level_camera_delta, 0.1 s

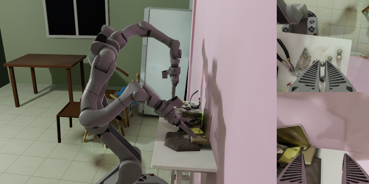R 290 679 1258, 77 63 4, 3 2 -100, 119. L 273 736 1922, 1 100 1, 4 -1 100, 15. Base. Camera 821, 0 34 94, 100 0 0

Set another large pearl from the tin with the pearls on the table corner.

R500500500500500500500 L495516522500499500495 B500500500
